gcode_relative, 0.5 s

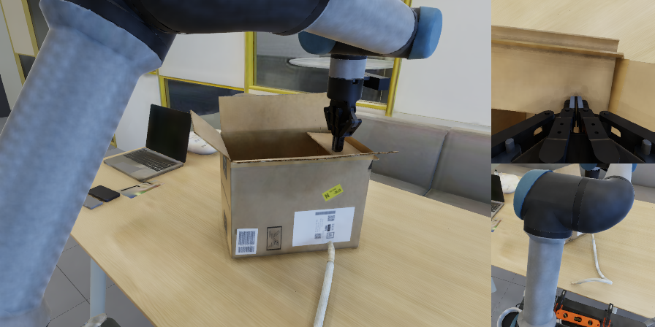R 723 161 277, 0 1 -100, -50 -86 -1, 1. Camera 42 -190 538, 66 64 -39, 69 -72 0

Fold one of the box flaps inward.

G91 G1 X-0.1 Y0.3 Z0.0 A0.0 B0.0 C0.0 S0.0
